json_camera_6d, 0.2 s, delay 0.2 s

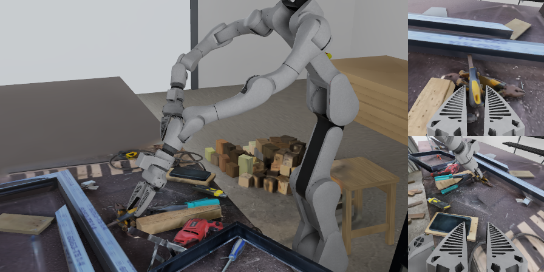R -156 9 2099, -12 92 -38, -98 -7 16, 51. L -255 270 1725, -50 87 -7, -59 -28 75, 46. Camera 888, 0 -94 -34
{"right": {"position": [-0.156, 0.009, 2.099], "rotation": [-0.122, -0.392, -0.912, -0.985, -0.066, 0.160], "gripper": 0.051}, "left": {"position": [-0.255, 0.270, 1.725], "rotation": [-0.633, -0.412, -0.655, -0.595, -0.283, 0.753], "gripper": 0.046}}

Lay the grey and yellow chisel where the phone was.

{"right": {"position": [-0.156, 0.009, 2.099], "rotation": [-0.122, -0.392, -0.912, -0.985, -0.065, 0.160], "gripper": 0.052}, "left": {"position": [-0.256, 0.271, 1.724], "rotation": [-0.630, -0.411, -0.659, -0.597, -0.286, 0.750], "gripper": 0.045}}
